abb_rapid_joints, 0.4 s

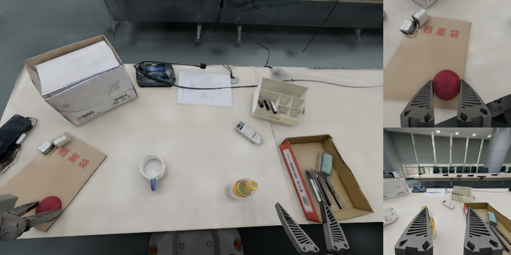R joints -127 3 8 -163 6 -17 5, 341 -263 260, 93 -1 -36, -2 -100 -1, 119. L joints 70 64 -16 -84 -18 50 -52, 385 586 23, 29 -11 -95, -32 -95 1, 86. Camera 365 63 760, 42 -7 -91, -6 -100 5
T_ROB_R: MoveAbsJ [-127.0,3.3,7.7,-163.2,5.8,-17.5,4.8], vmax, fine, tool0;
T_ROB_R: g_MoveTo 119.3;
T_ROB_L: MoveAbsJ [70.4,64.4,-16.0,-84.3,-17.7,50.0,-52.0], vmax, fine, tool0;
T_ROB_L: g_MoveTo 86.5;

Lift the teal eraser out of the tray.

T_ROB_R: g_MoveTo 119.1;
T_ROB_L: MoveAbsJ [70.8,64.3,-16.6,-84.8,-17.6,50.0,-51.8], vmax, fine, tool0;
T_ROB_L: g_MoveTo 100.4;
